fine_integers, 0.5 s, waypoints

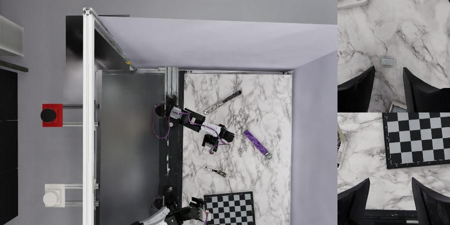R 195 -262 192, 79 1 -62, 2 -100 1, 68. L 240 78 36, -33 -73 -60, -92 40 1, 45. Camera 52 286 1995, -3 0 -100, 100 1 -3
19531,-26160,19185,28262,348,13707,6751,23996,7754,3585,12584,-19073,6147,4544

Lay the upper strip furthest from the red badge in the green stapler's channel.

19548,-26182,19208,28245,343,13715,6802,23829,7138,3426,12091,-19098,6083,4542
